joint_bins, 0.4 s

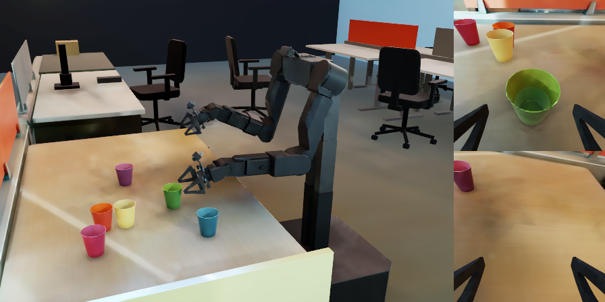R joints -11 11 -1 -104 -3 3 56, 616 -266 155, 86 -7 -50, 1 -99 15, 99. L joints 25 -5 0 68 6 -2 -23, 740 238 87, 94 -2 -33, -1 -100 2, 99. Torso joints 80. Base. Camera 1070 1741 787, -30 -89 -34, -95 32 0

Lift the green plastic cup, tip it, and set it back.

128 128 128 128 128 128 128 252 151 130 126 78 126 127 154 253 128 128 128 128
